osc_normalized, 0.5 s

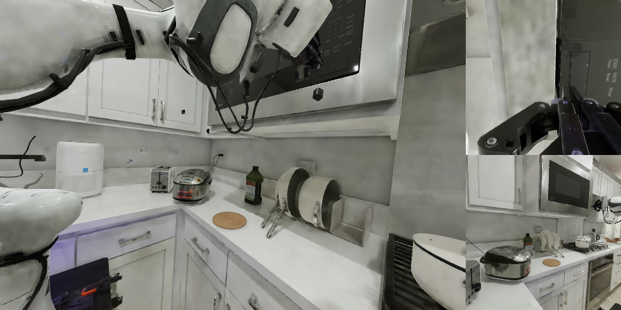R 526 -490 602, 100 -6 -2, 2 -1 100, 0. Camera 136 -618 381, 69 72 -3, 72 -69 7

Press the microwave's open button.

[-0.005, 0.005, -0.012, 0.003, 0.003, -0.011, 1.00]
